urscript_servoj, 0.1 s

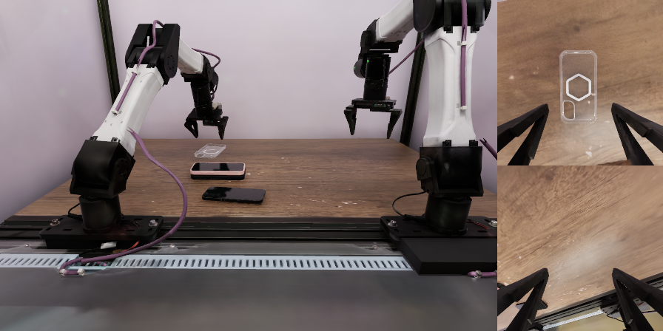R joints 3 106 88 -72 0 34, 341 -289 124, -1 0 -100, -53 -85 1, 88. L joints -12 139 121 -51 0 -1, 548 188 69, 37 -6 -93, -20 -98 -2, 87. Camera -477 36 303, 95 1 -32, 1 -100 0
servoj([0.0442, 1.8507, 1.5274, -1.2597, -0.0005, 0.5990]) # right
rq_move(1) # right
servoj([-0.2127, 2.4218, 2.1182, -0.8849, 0.0005, -0.0095]) # left
rq_move(4) # left

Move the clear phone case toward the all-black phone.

rq_move(0) # right
servoj([-0.2115, 2.4189, 2.1143, -0.8755, 0.0003, -0.0117]) # left
rq_move(0) # left
